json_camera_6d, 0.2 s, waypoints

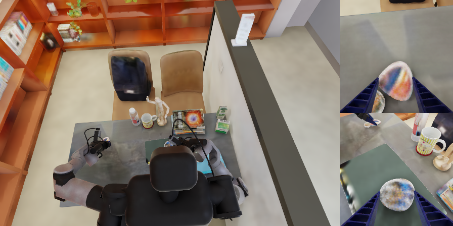R -5 210 1226, -70 2 71, 43 -78 45, 61. L -472 206 1387, 1 -18 98, 100 0 -1, 62. Camera 1336, -2 -50 -86
{"right": {"position": [-0.005, 0.210, 1.226], "rotation": [-0.568, -0.619, -0.542, 0.431, -0.785, 0.445], "gripper": 0.061}, "left": {"position": [-0.472, 0.206, 1.387], "rotation": [-0.002, -0.984, -0.176, 1.000, 0.000, -0.013], "gripper": 0.062}}

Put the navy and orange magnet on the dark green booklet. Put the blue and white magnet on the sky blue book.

{"right": {"position": [0.062, 0.207, 1.229], "rotation": [-0.487, -0.728, -0.483, 0.632, -0.675, 0.380], "gripper": 0.048}, "left": {"position": [-0.418, 0.198, 1.355], "rotation": [-0.003, -0.985, -0.173, 1.000, -0.001, -0.014], "gripper": 0.048}}
